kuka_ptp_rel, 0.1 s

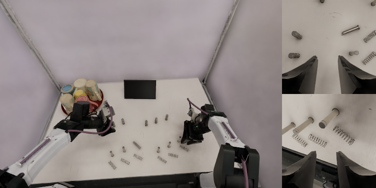R joints -13 81 53 -57 -26 -7, 221 -281 82, 18 42 -89, -5 -90 -43, 36. L joints -20 76 56 -22 39 29, 287 101 167, 28 -78 -56, -94 -35 2, 36. Camera -105 -46 859, 66 -1 -75, -5 -100 -3

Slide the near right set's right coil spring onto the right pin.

R: PTP_REL {A1 -0.63, A2 -1.68, A3 -1.81, A4 1.43, A5 -1.54, A6 -3.54}
R: GRIP(35.7)
L: GRIP(36.6)
